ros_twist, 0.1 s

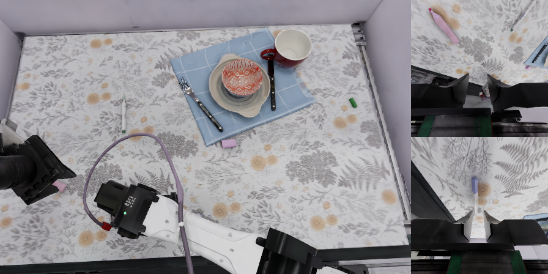R 178 68 42, -1 -3 -100, 100 3 -1, 26. L 256 312 156, 27 -3 -96, 60 -78 19, 47. Camera 146 1 746, 32 -2 -95, -4 -100 0

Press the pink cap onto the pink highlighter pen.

right_twist: {linear: {x: 0.113, y: -0.077, z: 0.020}, angular: {x: 0.02, y: -0.01, z: 0.04}}
right_gripper: {position: 0.026}
left_twist: {linear: {x: 0.002, y: 0.018, z: -0.016}, angular: {x: 0.07, y: 0.06, z: -0.43}}
left_gripper: {position: 0.048}
